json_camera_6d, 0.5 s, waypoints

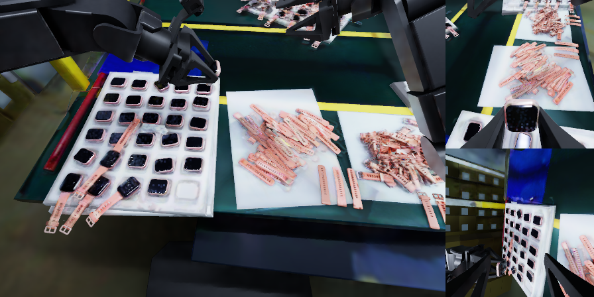R 130 -264 401, -82 0 58, 54 35 77, 62. L -23 -151 386, 81 19 56, 11 88 -46, 35. Base. Camera 464, 0 -51 -86
{"right": {"position": [0.130, -0.264, 0.401], "rotation": [0.200, -0.936, 0.290, 0.539, 0.352, 0.765], "gripper": 0.062}, "left": {"position": [-0.023, -0.151, 0.386], "rotation": [0.578, -0.429, -0.694, 0.107, 0.883, -0.457], "gripper": 0.035}, "base": [0.000, 0.000, 0.000]}

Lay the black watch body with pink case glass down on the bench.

{"right": {"position": [0.099, -0.271, 0.388], "rotation": [0.186, -0.909, 0.373, 0.341, 0.416, 0.843], "gripper": 0.063}, "left": {"position": [-0.007, -0.211, 0.387], "rotation": [0.365, -0.485, -0.795, 0.155, 0.874, -0.461], "gripper": 0.025}, "base": [0.000, 0.000, -0.001]}
